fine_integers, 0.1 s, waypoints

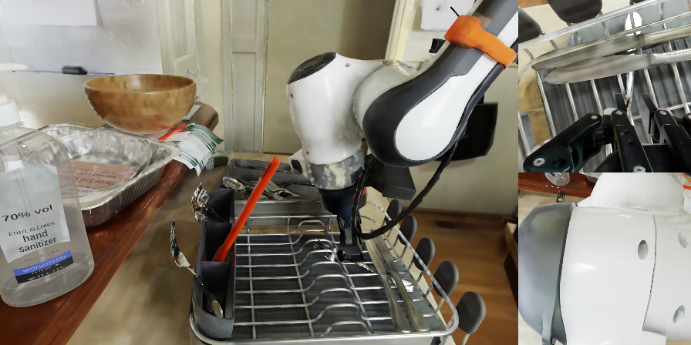R 421 94 85, -29 -20 -94, -20 97 -14, 21. Camera 405 600 472, 35 -82 -45, -92 -40 3
42110,9384,8491,2553,-28042,2446,2123

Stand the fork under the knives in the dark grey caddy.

41682,9100,8016,2499,-27834,2501,2168
